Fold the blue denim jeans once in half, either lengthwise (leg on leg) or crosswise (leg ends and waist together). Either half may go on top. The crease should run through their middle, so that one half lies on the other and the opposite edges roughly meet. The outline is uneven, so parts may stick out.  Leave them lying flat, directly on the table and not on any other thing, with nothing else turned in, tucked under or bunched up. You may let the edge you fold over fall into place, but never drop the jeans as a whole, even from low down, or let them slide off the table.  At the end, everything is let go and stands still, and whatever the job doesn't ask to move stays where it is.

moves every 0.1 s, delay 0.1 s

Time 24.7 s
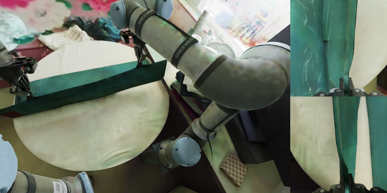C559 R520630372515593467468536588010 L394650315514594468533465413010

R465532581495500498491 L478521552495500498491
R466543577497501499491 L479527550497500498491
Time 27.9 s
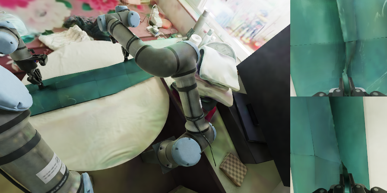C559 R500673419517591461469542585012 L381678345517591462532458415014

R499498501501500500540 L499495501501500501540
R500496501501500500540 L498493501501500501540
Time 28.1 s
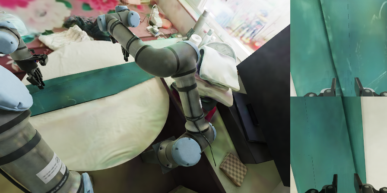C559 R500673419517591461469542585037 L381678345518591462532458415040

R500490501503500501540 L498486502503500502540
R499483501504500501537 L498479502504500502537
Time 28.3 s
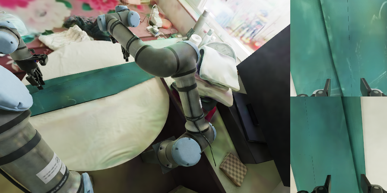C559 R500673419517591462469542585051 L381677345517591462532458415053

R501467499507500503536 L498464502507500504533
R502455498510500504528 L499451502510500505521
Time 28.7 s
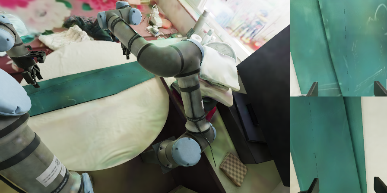C559 R500666419515593466468537587087 L381670346515593466533463413087

R518421471518500508500 L507414490518499508500
R523419461519500508500 L509411486519499508500
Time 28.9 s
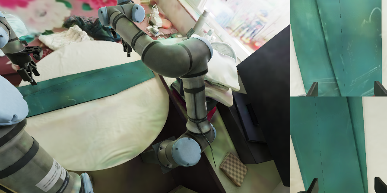C559 R501657417512595472467530589087 L381662346512595472534470411088

R529423451518500508500 L513413480518500508500
R533428444518500508500 L515416477518500508500
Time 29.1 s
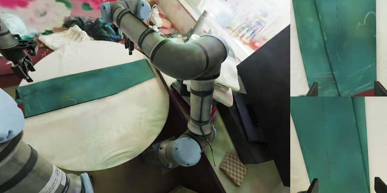C559 R503647413509597480466522591087 L383651344509598480535478409088

R534438443516500507500 L515426475516500507500
R533446444514500506500 L515435475514500507500
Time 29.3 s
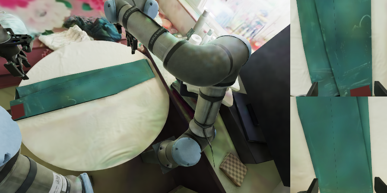C559 R506640409507599485465516592087 L384643343507599485535484408088

R528458452511501504500 L513449478511500505500
R524468460508501503500 L511459481509500504500
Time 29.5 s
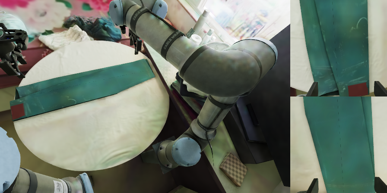C559 R511631400503600493465507593087 L386633339504600493536492407088

R517478471506501502500 L507471486506500503500
R512485479504500502500 L505479490505500502500
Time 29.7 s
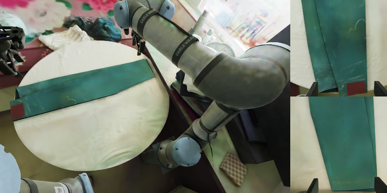C559 R514627395502600497465503594087 L388628337502600497535497407088

R507491487 L502487493503499502500
R504495493 L501492496
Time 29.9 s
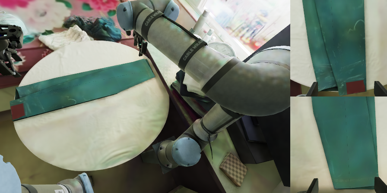C559 R516625392501600499465501594087 L389626335501600499535499406088

R502498496 L500495497
R501499498 L499496498
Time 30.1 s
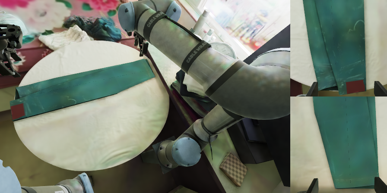C559 R517624391500600499465501594087 L389625335501600500536500407088

L499497498
L499497499
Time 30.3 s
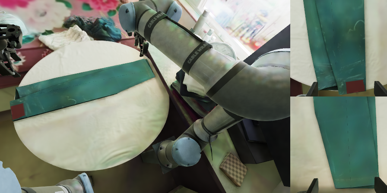C559 R517624391500600500465500594087 L389625335500600500536500407088

L499498499
L499499499
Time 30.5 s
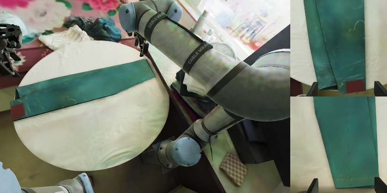C559 R517624391500600500465500594087 L389624335500600500536500407088

hold
hold
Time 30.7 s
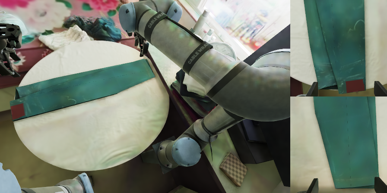C559 R517624391500600500465500594087 L389624335500600500536500407088

hold
hold
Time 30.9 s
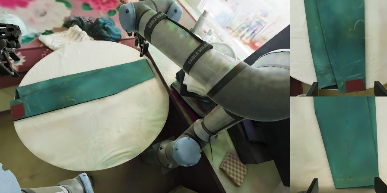C559 R517624391500600500465500594087 L389624334500600500536500407088

hold
hold
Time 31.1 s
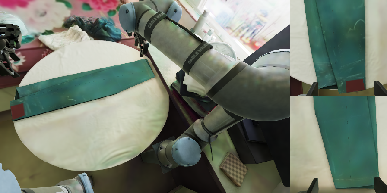C559 R517624391500600500465500594087 L389624334500600500536500407088

hold
hold
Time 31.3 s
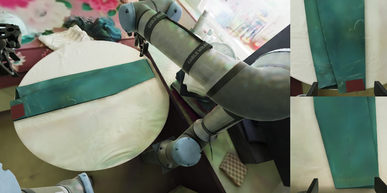C559 R517624391500600500465500594087 L389624334500600500536500407088

hold
hold
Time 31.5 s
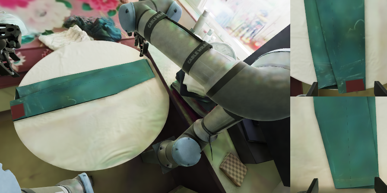C559 R517624391500600500465500594087 L389624334500600500536500407088

hold
hold
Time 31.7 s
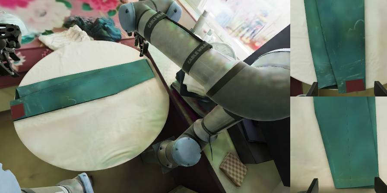C559 R517624391500600500465500594087 L389624334500600500536500407088

done
